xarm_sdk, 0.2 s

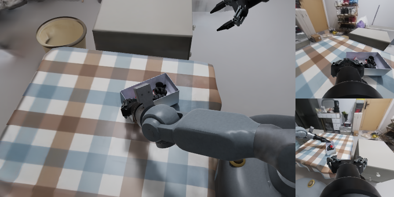R 297 -331 205, 79 19 -58, 24 -97 0, 101. L 571 -41 60, 48 -65 -59, -80 -60 0, 2. Camera 404 569 851, 9 -62 -78, -99 -14 0
right.set_servo_cartesian([297.3, -331.0, 205.0, -179.9, -54.4, 13.7])
right.set_gripper_position(850)
left.set_servo_cartesian([571.3, -40.9, 59.9, 180.0, -54.1, -53.4])
left.set_gripper_position(18)

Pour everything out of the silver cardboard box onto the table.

left.set_servo_cartesian([574.1, -44.2, 75.1, 179.8, -55.0, -53.2])
left.set_gripper_position(0)
